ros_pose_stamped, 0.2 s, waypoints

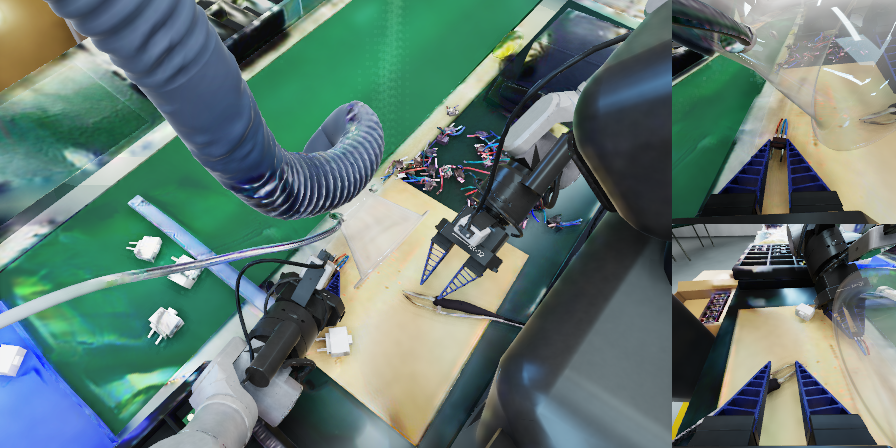R 221 -91 65, 3 87 -50, 100 -4 0, 36. L 384 -11 26, 25 -87 -43, -97 -22 -13, 25. Camera 117 275 844, 34 -39 -86, -75 -66 0
right_pose: {position: {x: 0.2210, y: -0.0912, z: 0.0652}, orientation: {x: -0.623, y: -0.600, z: -0.361, w: 0.347}}
right_gripper: {position: 0.0362}
left_pose: {position: {x: 0.3840, y: -0.0111, z: 0.0263}, orientation: {x: 0.636, y: -0.556, z: 0.450, w: 0.290}}
left_gripper: {position: 0.0249}

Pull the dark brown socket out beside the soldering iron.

right_pose: {position: {x: 0.2211, y: -0.0911, z: 0.0653}, orientation: {x: -0.623, y: -0.601, z: -0.361, w: 0.348}}
right_gripper: {position: 0.0359}
left_pose: {position: {x: 0.3784, y: -0.0019, z: 0.0433}, orientation: {x: 0.636, y: -0.554, z: 0.451, w: 0.290}}
left_gripper: {position: 0.0000}
